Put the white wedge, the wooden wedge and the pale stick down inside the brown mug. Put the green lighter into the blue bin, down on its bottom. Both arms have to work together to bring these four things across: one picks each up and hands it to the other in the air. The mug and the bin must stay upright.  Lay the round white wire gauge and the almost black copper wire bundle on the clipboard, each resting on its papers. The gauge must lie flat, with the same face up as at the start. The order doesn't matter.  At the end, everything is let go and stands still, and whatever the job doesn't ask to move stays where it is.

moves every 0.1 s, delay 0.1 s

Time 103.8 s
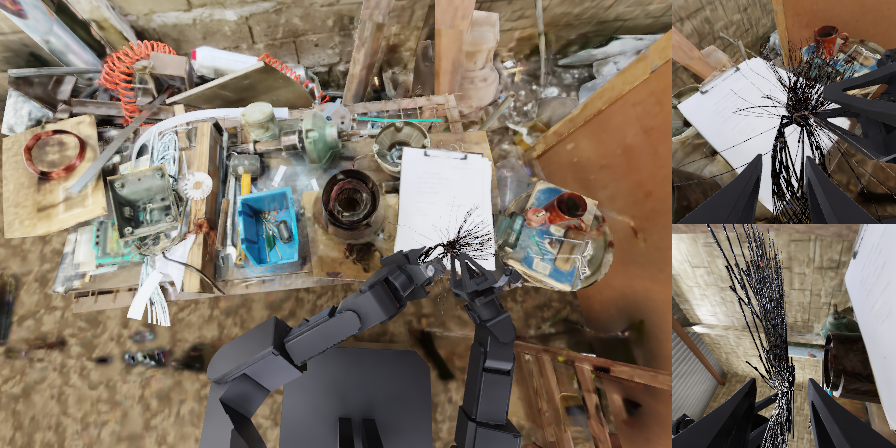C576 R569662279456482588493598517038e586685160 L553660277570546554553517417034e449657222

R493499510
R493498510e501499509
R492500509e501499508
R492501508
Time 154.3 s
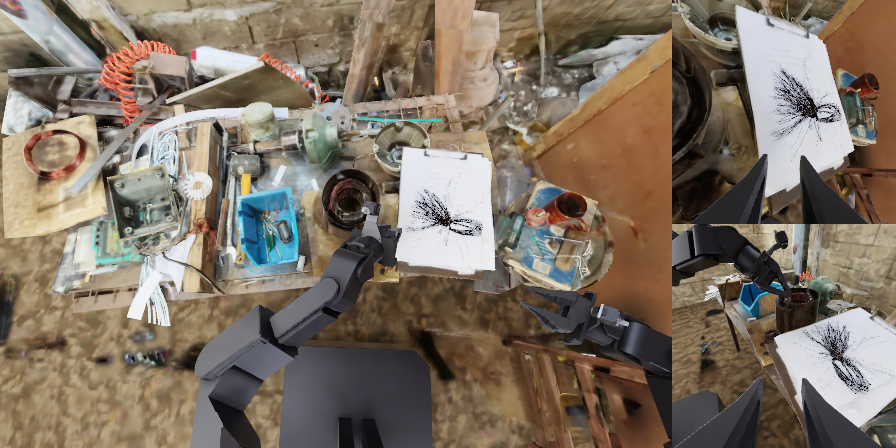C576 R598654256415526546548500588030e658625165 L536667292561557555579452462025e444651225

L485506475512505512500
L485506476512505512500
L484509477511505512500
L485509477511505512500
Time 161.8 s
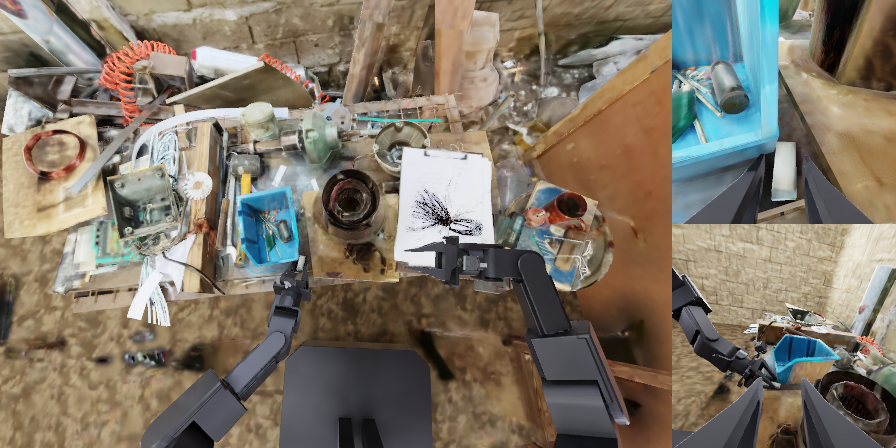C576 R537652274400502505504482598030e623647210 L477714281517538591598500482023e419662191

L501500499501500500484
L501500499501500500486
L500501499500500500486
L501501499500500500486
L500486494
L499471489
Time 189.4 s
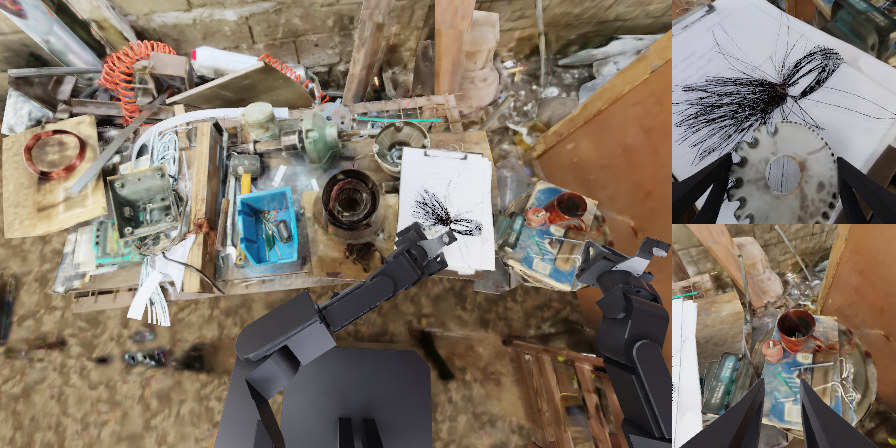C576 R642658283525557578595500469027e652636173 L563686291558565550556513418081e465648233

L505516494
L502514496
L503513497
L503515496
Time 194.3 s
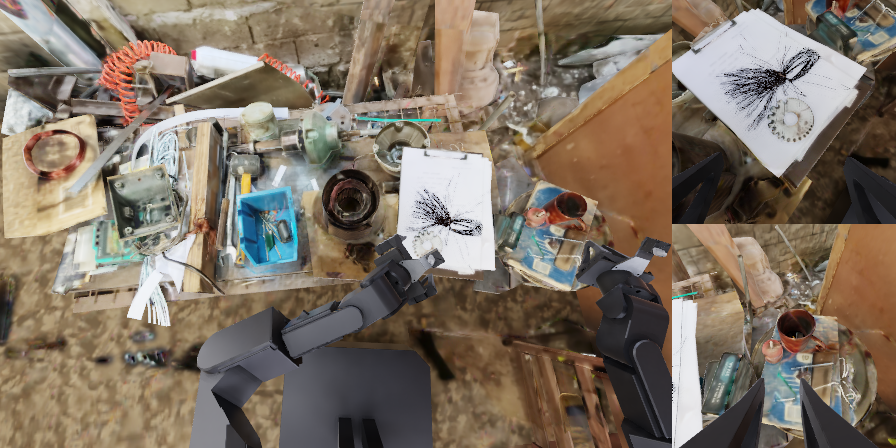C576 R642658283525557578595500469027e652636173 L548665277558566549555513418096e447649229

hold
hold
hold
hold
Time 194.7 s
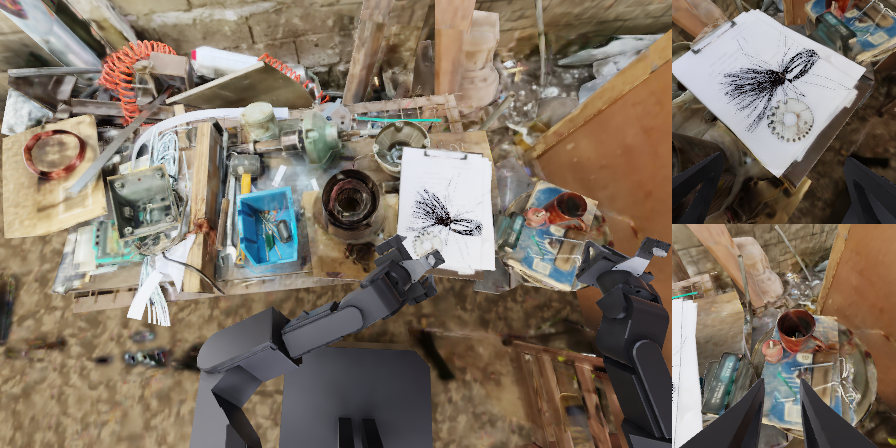C576 R642658283525557578595500469027e652636173 L548665277558565549555513417096e447649229

done
